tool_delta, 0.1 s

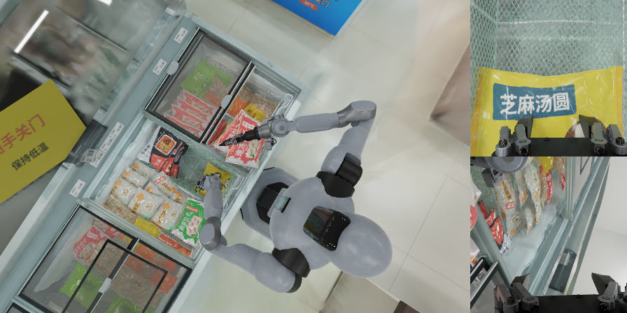R -46 1120 175, -94 26 -23, -18 -93 -32, 80. L -152 1601 -6, -16 98 8, 48 0 88, 60. Camera 1627, 2 99 10, 100 -2 0

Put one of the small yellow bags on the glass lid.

R500500500500500500499 L499500505500500500499
